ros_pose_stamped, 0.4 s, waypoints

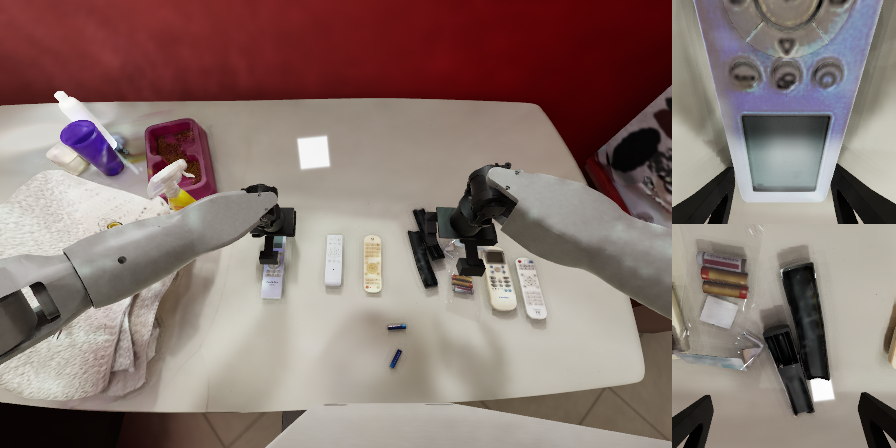R 439 -191 144, 0 0 -100, 5 100 0, 89. L 527 211 14, 18 0 -98, 1 100 1, 59. Base. Head 0 65. Camera 161 58 810, 43 0 -90, 0 -100 0
right_pose: {position: {x: 0.4392, y: -0.1906, z: 0.1436}, orientation: {x: -0.025, y: -1.000, z: 0.002, w: 0.002}}
right_gripper: {position: 0.0893}
left_pose: {position: {x: 0.5267, y: 0.2109, z: 0.0144}, orientation: {x: 0.007, y: 0.996, z: 0.003, w: 0.089}}
left_gripper: {position: 0.0595}
base: {forward: 0.0000, left: 0.0000, turn_left: 0.000}
head: {pan: 0.000, tilt: 1.126}

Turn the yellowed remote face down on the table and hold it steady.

right_pose: {position: {x: 0.4392, y: -0.1906, z: 0.1435}, orientation: {x: -0.026, y: -1.000, z: 0.002, w: 0.002}}
right_gripper: {position: 0.0891}
left_pose: {position: {x: 0.5189, y: 0.2044, z: 0.0275}, orientation: {x: 0.004, y: 0.997, z: 0.000, w: 0.078}}
left_gripper: {position: 0.0606}
